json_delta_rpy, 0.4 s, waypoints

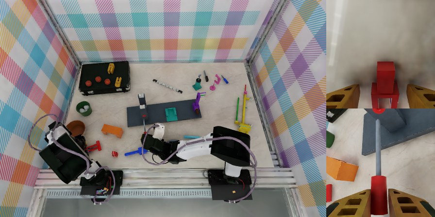R 188 94 70, 65 52 -56, 11 -79 -60, 16. L 138 409 14, 5 -13 -99, 92 38 -1, 48. Camera -163 1 960, 50 1 -87, -1 -100 -1

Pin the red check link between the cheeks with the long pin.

{"right": {"position": {"x": 0.0, "y": 0.0, "z": -0.1}, "grip": 0.00}, "left": {"position": {"x": 1.4, "y": -1.8, "z": -0.3}, "rotation": {"roll": -0.2, "pitch": -0.5, "yaw": 0.2}, "grip": 0.08}}
